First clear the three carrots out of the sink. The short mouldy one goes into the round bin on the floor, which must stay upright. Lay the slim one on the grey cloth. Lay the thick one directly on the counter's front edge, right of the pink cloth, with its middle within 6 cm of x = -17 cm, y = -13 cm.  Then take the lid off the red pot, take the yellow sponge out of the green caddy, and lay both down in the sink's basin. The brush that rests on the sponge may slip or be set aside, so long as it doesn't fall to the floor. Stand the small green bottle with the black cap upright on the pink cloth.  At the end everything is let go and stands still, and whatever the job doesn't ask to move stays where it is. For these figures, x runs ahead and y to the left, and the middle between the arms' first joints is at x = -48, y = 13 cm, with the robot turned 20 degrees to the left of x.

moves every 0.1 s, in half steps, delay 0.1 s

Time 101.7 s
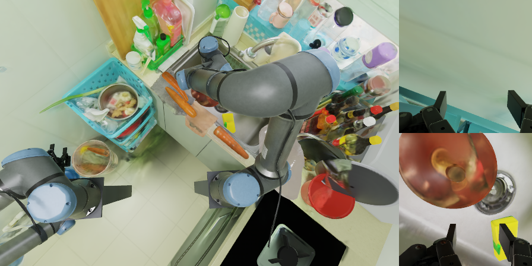C573 R546733383516599496599484505051 L349780306488511599464407506071

R381334555556462552500
R396332539555462544500
R412340524550466537500
R429358510543472530500
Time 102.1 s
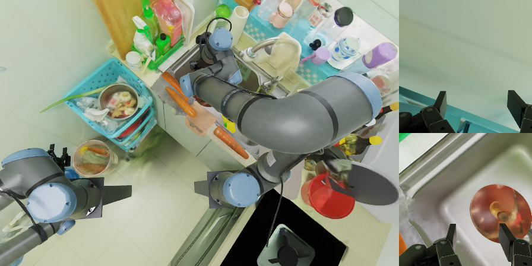C573 R526703392484594530596508527051 L349780306488511599464407506071

R448390502533478523500
R470430499520486514500
R488470499509494505500
R498494498
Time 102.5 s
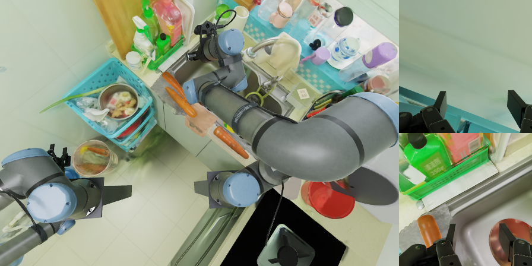C573 R519688392470586542592513538051 L349780306488511599464407506071

hold
hold
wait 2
R484496516506494501500
R437484551521482504500
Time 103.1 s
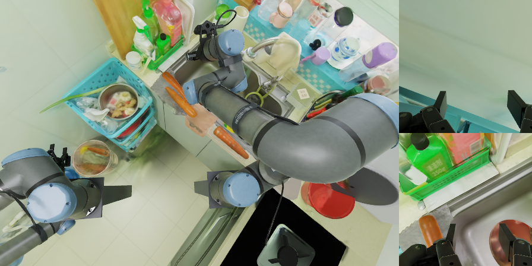C573 R518688392470586542591513538051 L349780306488511599464407506071

R383472587537468506500
R348466603547460507500
R353470590545462505500
R392482560533474505500
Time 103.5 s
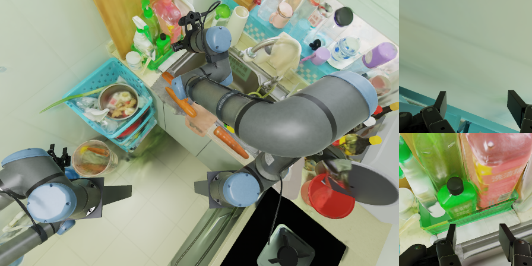C573 R492682410455570556579502561051 L349780306488511599464407506071

R446494526516488502500
R487500505
hold
hold
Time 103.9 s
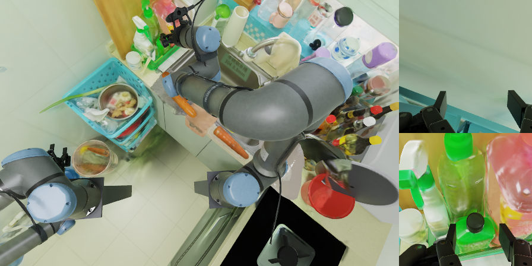C573 R488681412453567557577500564051 L349780306488511599464407506071

hold
R496508504500500500491
R493512509500500500491
R489516513500500500492
R489512511
R491512511
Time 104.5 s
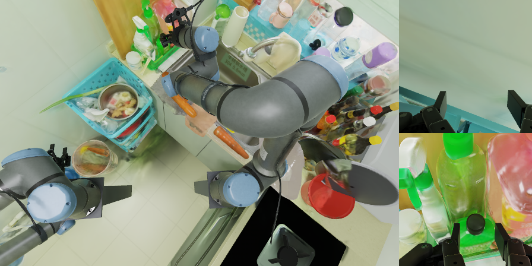C573 R487683413453567557577500564042 L349780306488511599464407506071

R491512509
R493510511
R493510509
R493508509
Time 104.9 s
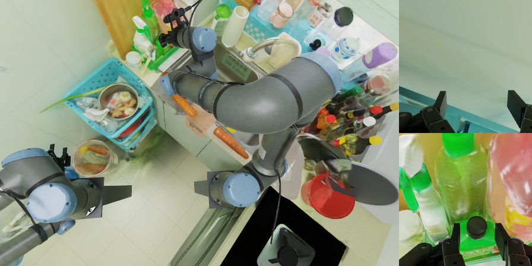C573 R486685415453567557577500564042 L349780306488511599464407506071

R495508507
R495506507
R497506506
R495506507
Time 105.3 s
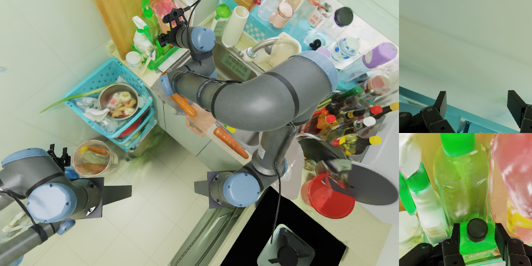C573 R485686416453567557577500564042 L349780306488511599464407506071

R494504505
R496504504
R496504504
R497504506
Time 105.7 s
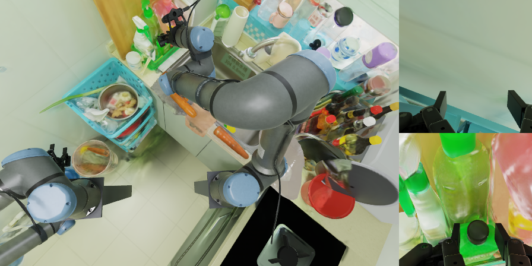C573 R484687416453567557577500564042 L349780306488511599464407506071

R497504506
R496504504
R496506504
R496504504
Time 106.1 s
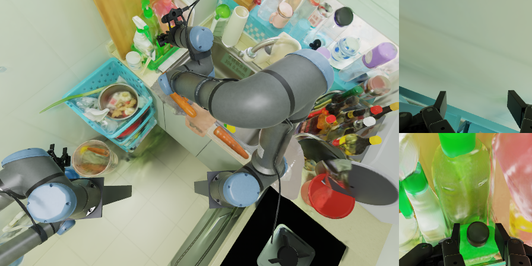C573 R484688417453567557577500564042 L349780306488511599464407506071

R496504504
R496504504
R496504504
R496504504
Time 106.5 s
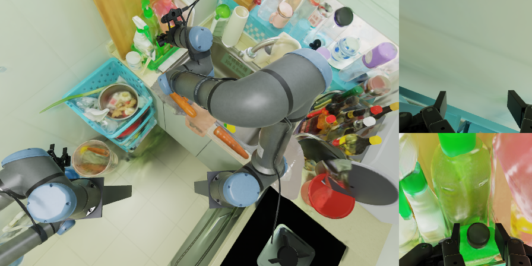C573 R483688418453567557577500564042 L349780306488511599464407506071

R498502504
hold
hold
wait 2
R500500500500500500460
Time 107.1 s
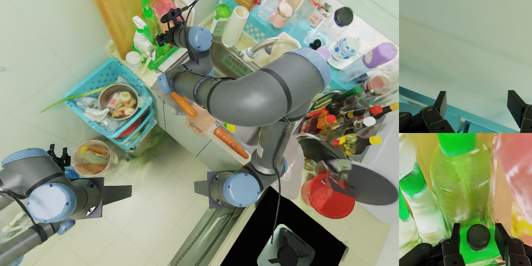C573 R483689418453567557577500564041 L349780306488511599464407506071

R500500500500500500460
R500500500500500500460
R500500500500500500474
R500500500500500500475
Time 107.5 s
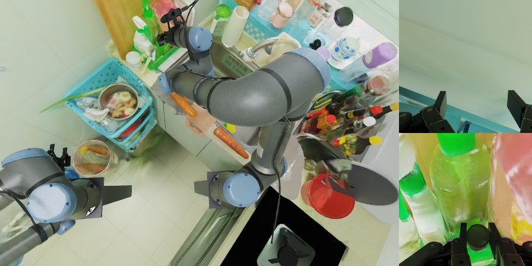C573 R483689418453567557577500564026 L349780306488511599464407506071

R500498500500500500475
R498488498
R495476494
R495470494
R495468494
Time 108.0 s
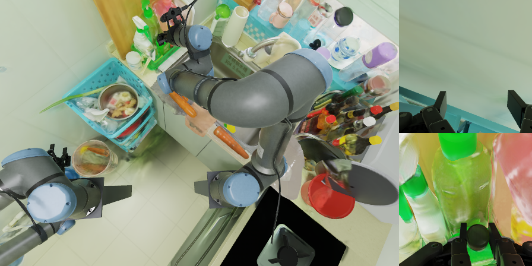C573 R483686417453567557577500564026 L349780306488511599464407506071

R496466496
R496468496
R496466496
R498468496
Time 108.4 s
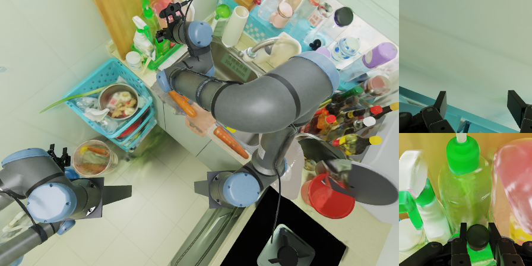C573 R482682417453567557577500564026 L349780306488511599464407506071

R498466496
R500468496
R500466496
R500468496
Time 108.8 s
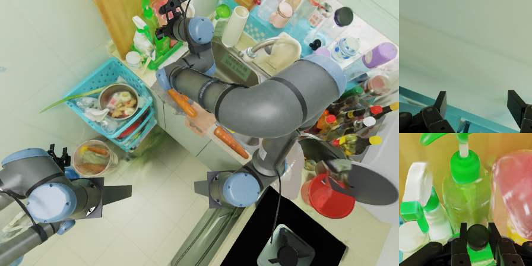C573 R482676416453567557577500564026 L349780306488511599464407506071

R501468494
R503468492
R503468494
R505470493
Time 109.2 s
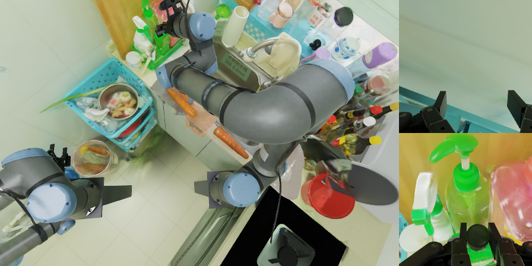C573 R483671415453567557577500564026 L349780306488511599464407506071

R507468491
R507470491
R505482493
R502494498
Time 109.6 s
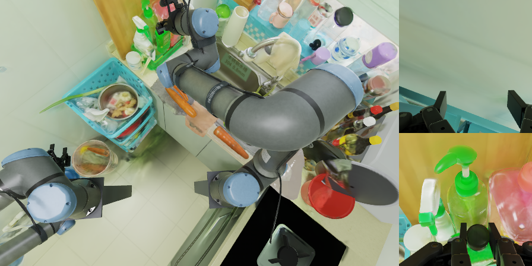C573 R484667414453567557577500564026 L349780306488511599464407506071

hold
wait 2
R511500491500498498490
R541506467498492496490
R583514433495482492490
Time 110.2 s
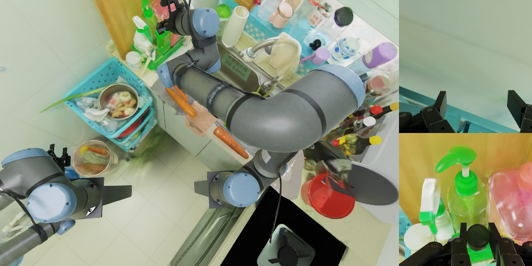C573 R486667412453568556576499565026 L349780306488511599464407506071

R619524395495472488490
R642530358495464488490
R648536327493460493490
R646538301494458499490
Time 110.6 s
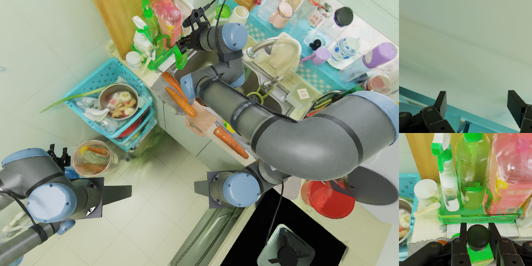C573 R510673388447573543561498579026 L349780306488511599464407506071

R628542289496460502490
R606542287501462506490
R581540302503468510490
R558532329505474513490
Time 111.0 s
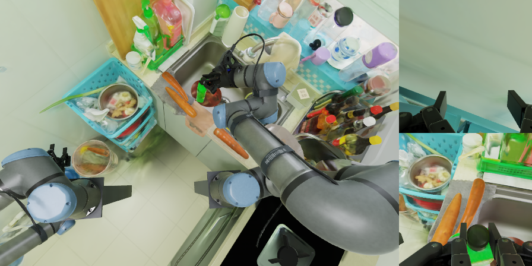C573 R531680350436571528540500592026 L349780306488511599464407506071

R538526367505480512490
R519516417503488508490
R508508463500494504490
R501502492
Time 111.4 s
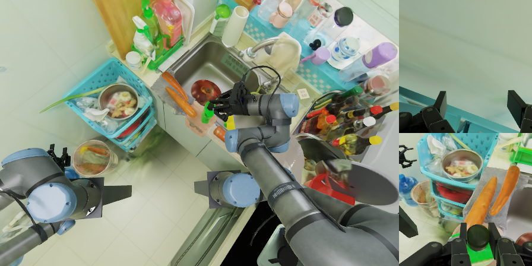C573 R536683332429567523532500595026 L349780306488511599464407506071

hold
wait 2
R500504500
R500508500
R500510500
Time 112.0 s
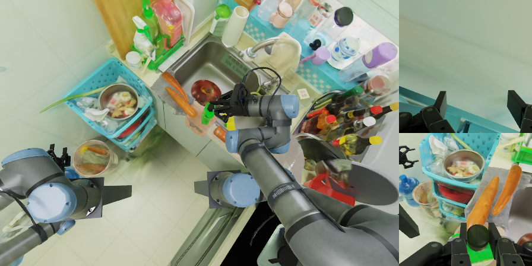C573 R536684333429567523531500595026 L349780306488511599464407506071

R500510498
R500510498
R500508498
R500508498
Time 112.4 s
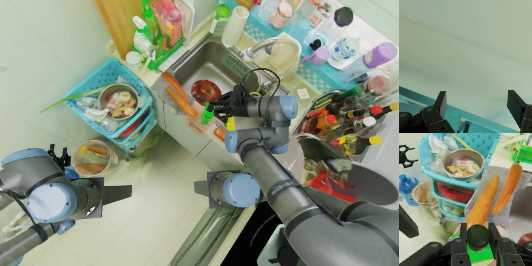C573 R536686333429567523531500595026 L349780306488511599464407506071

R500506498
R500508498
R500506498
R500508498
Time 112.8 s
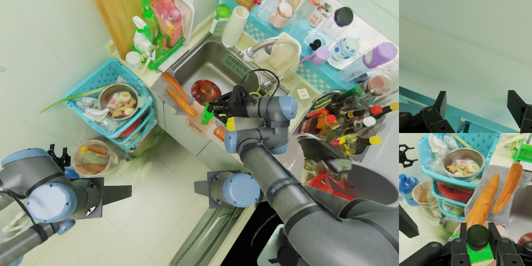C573 R536686332429567523531500595026 L349780306488511599464407506071

R500506498
R500508500
R500506500
R500508498
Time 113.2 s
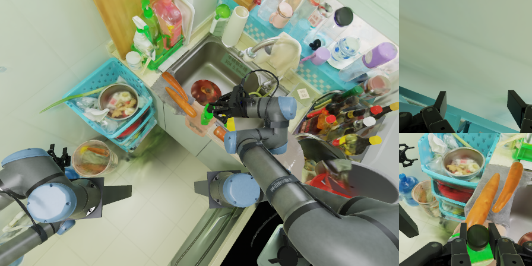C573 R536687333429567523531500595026 L349780306488511599464407506071

R500508498
R500508498
R500504500
hold
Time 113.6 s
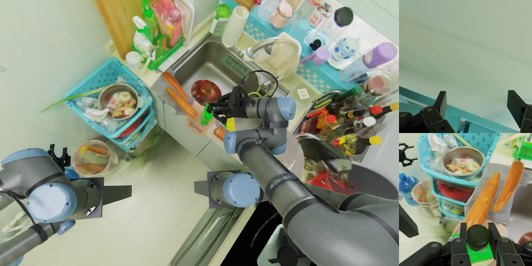C573 R536688333429567523531500595026 L349780306488511599464407506071

hold
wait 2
R500502498500500500535
R500500498500500500535
R500500498500500500535
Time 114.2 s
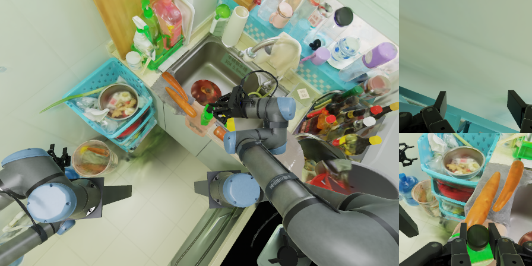C573 R536688332429567523531500595035 L349780306488511599464407506071

R500500500500500500525
R508492497500500500513
R516482496
R517476494
